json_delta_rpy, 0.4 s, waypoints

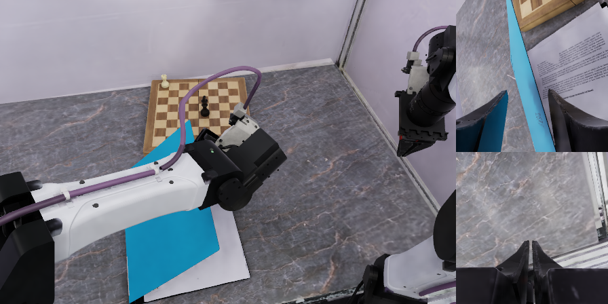R 241 -432 186, 31 -16 -94, -39 -92 3, 5. L 297 -10 169, 85 15 -50, -25 -72 -64, 44. Camera -116 14 717, 62 -15 -77, -22 -98 1

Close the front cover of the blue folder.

{"right": {"position": {"x": 1.1, "y": 3.0, "z": -1.4}, "rotation": {"roll": 2.0, "pitch": 1.0, "yaw": 0.6}}, "left": {"position": {"x": -2.9, "y": -34.5, "z": -56.2}, "rotation": {"roll": 22.7, "pitch": 6.5, "yaw": -3.6}, "grip": 0.56}}
